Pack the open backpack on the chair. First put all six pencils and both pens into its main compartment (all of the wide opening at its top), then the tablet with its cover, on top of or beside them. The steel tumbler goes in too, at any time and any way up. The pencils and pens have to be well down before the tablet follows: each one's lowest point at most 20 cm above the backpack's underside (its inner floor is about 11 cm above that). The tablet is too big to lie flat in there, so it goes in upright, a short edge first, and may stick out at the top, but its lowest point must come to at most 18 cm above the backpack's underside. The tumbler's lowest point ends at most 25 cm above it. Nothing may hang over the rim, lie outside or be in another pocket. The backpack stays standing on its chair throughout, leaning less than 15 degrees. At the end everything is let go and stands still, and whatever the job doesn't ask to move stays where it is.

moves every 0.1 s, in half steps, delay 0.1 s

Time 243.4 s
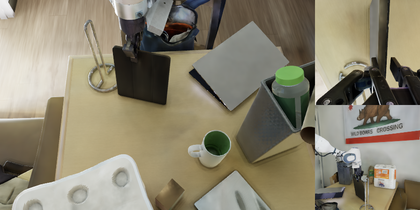C562 R480683393501599485475486404026e512589514

R513504479509502508500
R516504482509502508500
R517504483509502508500
R518504485511502507500
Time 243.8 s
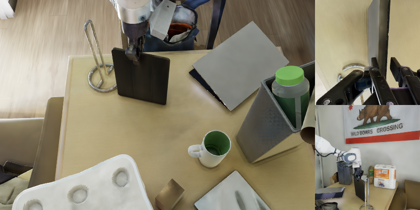C562 R482683390500599486475487404026e513591512

R513504487509500508500
R507504489509500508500
R504504492508500506500
R503504495508502506500
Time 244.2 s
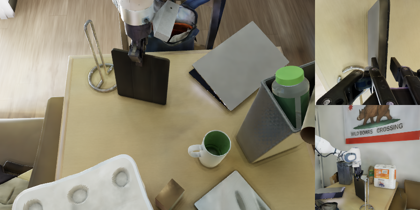C562 R484683389500599487475487404026e513592511

R502504496508502506500
R502504496508502506500
R501504494506500508500
R501500492504500505500
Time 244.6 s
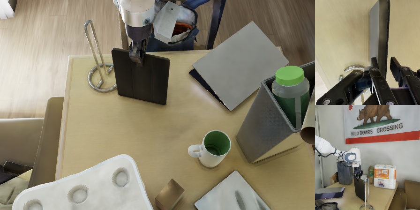C562 R484684389499599489475489404026e513593510

R499498493
R498496494
R496496498
R498496501
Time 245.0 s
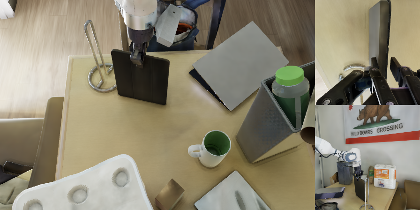C562 R484684388497600491475490404026e514595508

hold
hold
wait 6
R501500504500500500474
R501500504500500500474
